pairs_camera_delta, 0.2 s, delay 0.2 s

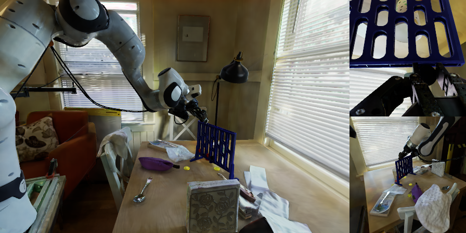R 155 20 912, 59 62 51, -51 -21 84, 29. Camera 484, 1 -97 -22

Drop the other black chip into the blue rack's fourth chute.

position x=+4 y=-2 z=+0 rotation rx=-0.1 ry=+0.3 rz=-0.6 grip=-29
